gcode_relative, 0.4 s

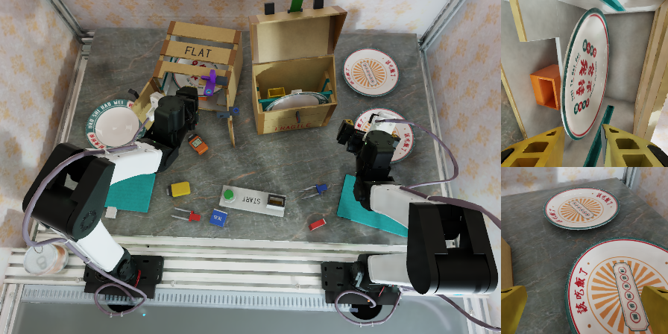R 385 -331 79, 87 -22 -45, -27 -96 -5, 94. L 465 153 92, 90 -14 -41, 41 -6 91, 30. Camera 10 -29 844, 32 2 -95, 3 -100 -1

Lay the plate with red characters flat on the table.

T2 G91 G1 X2.1 Y-1.3 Z-2.2 A0.0 B0.0 C0.0 S28.2
